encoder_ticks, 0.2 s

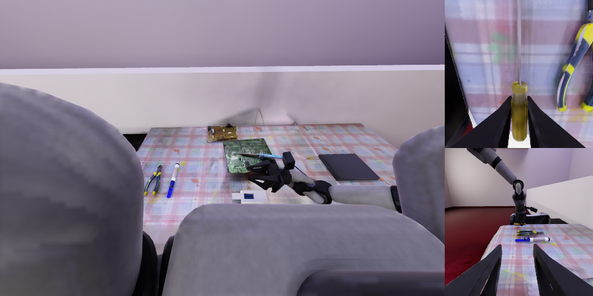R joints -30 71 -79 -112 45 -53 -45, 297 -36 176, -1 99 17, 100 1 0, 39. L joints -64 81 -90 -87 87 40 -4, 318 468 38, 9 1 -100, 3 -100 0, 19. Torso joints 260. Base. Camera 60 60 547, 69 1 -72, 1 -100 0
1711,2860,1153,769,2557,1448,1536,39,1325,2966,1026,1063,3043,2506,2000,19,260,0,0,2048

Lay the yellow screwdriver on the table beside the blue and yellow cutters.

1711,2860,1153,769,2557,1448,1536,40,1347,2949,1026,1078,3043,2484,2000,0,260,0,0,2048
